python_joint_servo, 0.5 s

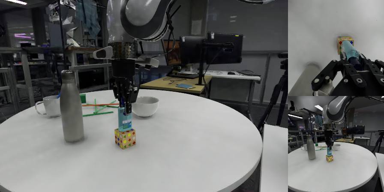R joints 19 20 3 -117 0 137 -53, 548 222 124, 0 0 -100, -96 27 0, 31. Camera 186 601 306, 58 -78 -25, -80 -60 1
arm.servo_j([0.330, 0.351, 0.053, -2.048, 0.001, 2.391, -0.918])
arm.gripper.move(0.031)

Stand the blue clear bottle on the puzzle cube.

arm.servo_j([0.329, 0.352, 0.054, -2.045, 0.000, 2.390, -0.911])
arm.gripper.move(0.062)
